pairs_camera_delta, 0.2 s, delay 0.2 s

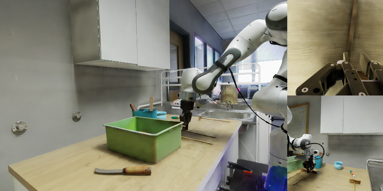R 242 191 960, -5 99 14, -59 8 -81, 25. Camera 292, -4 -100 -6

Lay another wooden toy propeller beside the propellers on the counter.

position x=-59 y=-88 z=-40 rotation rx=+0.0 ry=-1.7 rz=-3.0 grip=-1
